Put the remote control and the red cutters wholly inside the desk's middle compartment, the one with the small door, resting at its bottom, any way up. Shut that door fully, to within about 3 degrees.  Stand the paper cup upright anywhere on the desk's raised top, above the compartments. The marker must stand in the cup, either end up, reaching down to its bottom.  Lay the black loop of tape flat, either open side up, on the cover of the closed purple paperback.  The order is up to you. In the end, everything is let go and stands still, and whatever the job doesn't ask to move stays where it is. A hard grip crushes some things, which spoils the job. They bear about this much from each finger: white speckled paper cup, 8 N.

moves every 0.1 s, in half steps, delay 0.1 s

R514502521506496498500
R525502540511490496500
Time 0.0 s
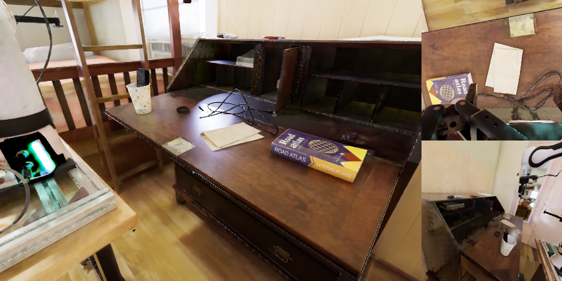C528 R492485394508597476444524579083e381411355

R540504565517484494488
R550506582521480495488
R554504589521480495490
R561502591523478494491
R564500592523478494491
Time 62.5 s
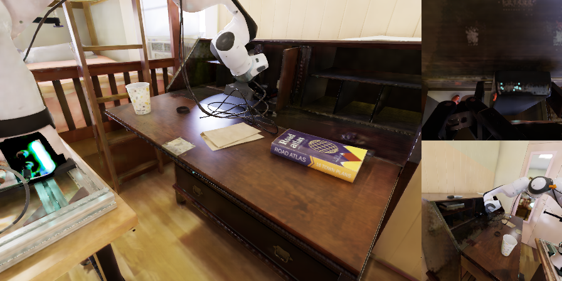C528 R558568481553568551431500572068e452464404

hold
hold
R499496498
hold
R488498489496498508500
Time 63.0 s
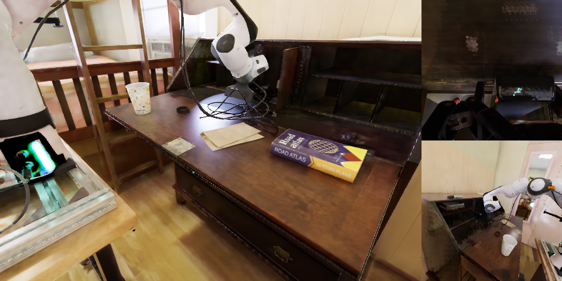C528 R559569482553568550431501572068e452465405

R483498483493498511500
R476498481492500513500
R460498470486502520500e456438520
R444494462481502524500
R435488453478502527500
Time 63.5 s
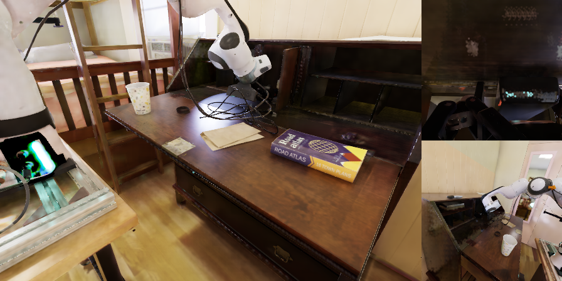C528 R559570480550573548430502571068e450463406

R428486445475504530500
R429488442476504529500
R432492439478504529500
R444498448485504524500
R454502459491504518500
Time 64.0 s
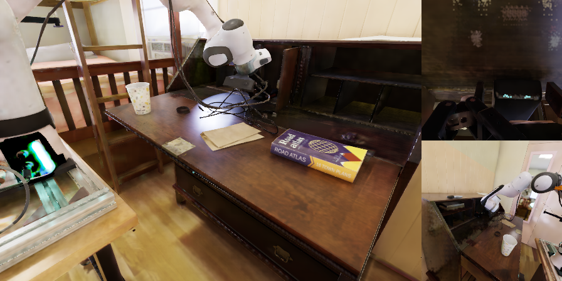C528 R553568474540584537429502570068e440455413

R464502470496504512500
R469504479497504510500
R471502483497502510460
R472502487497502510460
R475500488498502507460
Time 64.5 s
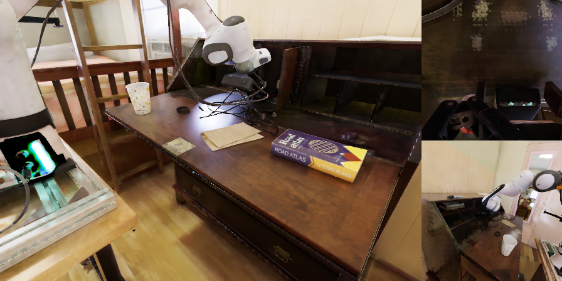C528 R551569472538585536430501571061e438453413

R482498491499502504460
R490498495501500502463
R496500499500500500472
R501500502500500500481
R501502504500500500490
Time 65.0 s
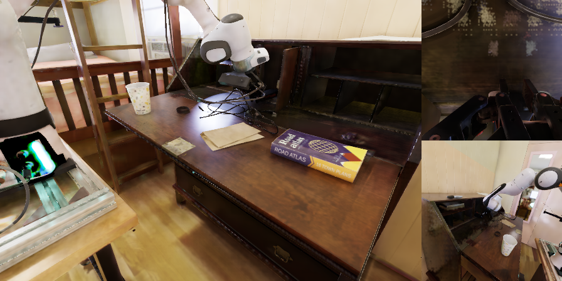C528 R548568470536587535430500572010e437450413

R504502505
R503502503
R505502502
R505502502
R505502502
R505502502
R505502502
R514502510
R523500517
R531500523
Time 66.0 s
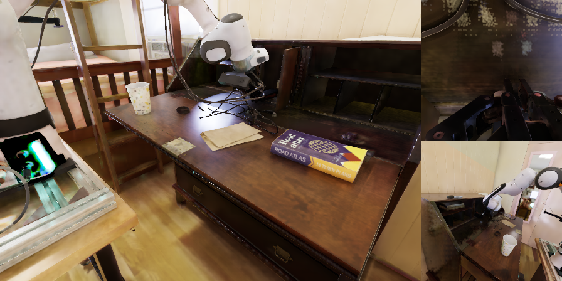C528 R548568471536587535430500572009e437451413

R538504525
R543508525
R543510527
R543510527
R544508529
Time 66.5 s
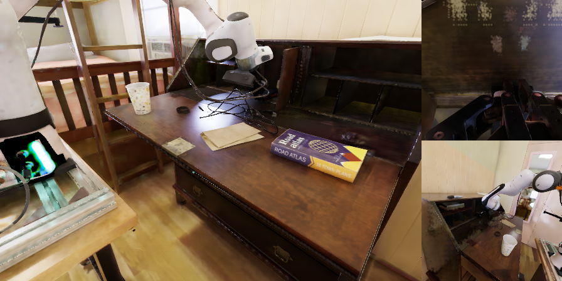C528 R552567475535587535430499572009e439454414

R544508529
R545506531501500496500
R547506532504498492500
R547506532505496490500
R549504532509496488500
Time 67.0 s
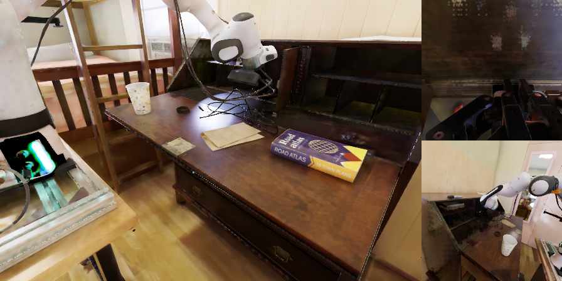C528 R558567480536586536430499571009e441460415

R553504530511496488500
R555504530512494485500
R557502531514494485500
R556504531513494483500
R556504531515494482500
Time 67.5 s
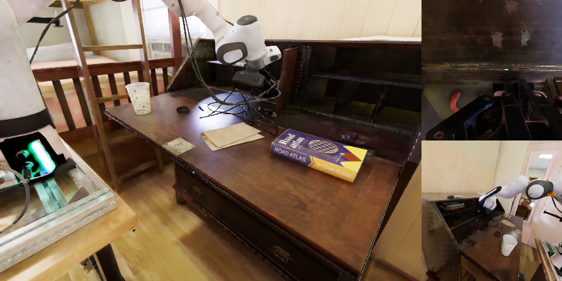C528 R563566484538583541428499569009e444465415

R545504525512496485500
R535504515509498488500
R526504508505500490500
R521502505503500490500
R500496489504504492500
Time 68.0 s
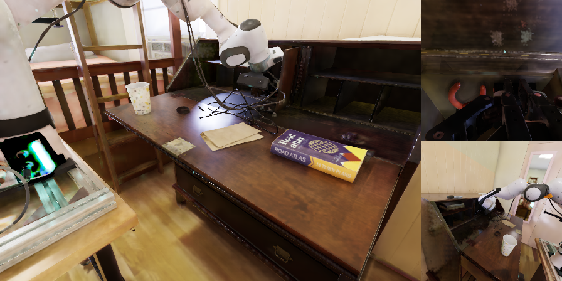C528 R567566487540580545427499568009e447468414

R484492472504506492500
R455470444502508495500
R428446421501508497500
R417406415
R411376417500502500500
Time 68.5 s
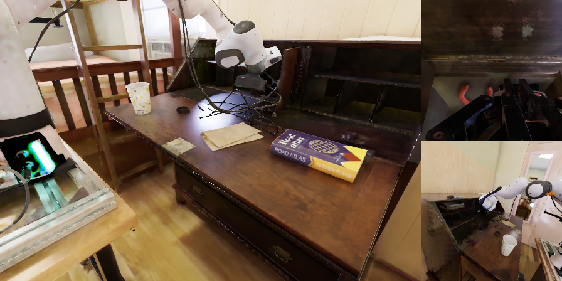C528 R566564482546576545430500572009e446463412

R424396435e453364438
R430414444e455386444
R437436448
R451462456494498500500
R463480466494498500500
